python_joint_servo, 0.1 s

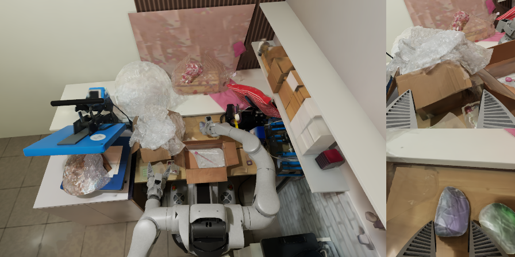R joints 4 -13 -123 -57 134 -21 -23, 737 -25 22, 54 18 -82, 22 -97 -7, 60. L joints 159 19 -14 -167 -7 26 10, 363 270 194, 93 2 -37, -9 -96 -28, 118. Camera -152 34 1359, 56 2 -83, -1 -100 -3
right.servo_j([0.063, -0.235, -2.151, -1.003, 2.332, -0.361, -0.395])
right.gripper.move(0.060)
left.servo_j([2.783, 0.334, -0.248, -2.907, -0.115, 0.455, 0.183])
left.gripper.move(0.118)

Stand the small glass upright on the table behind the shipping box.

right.servo_j([0.132, -0.297, -2.136, -1.129, 2.358, -0.359, -0.455])
right.gripper.move(0.061)
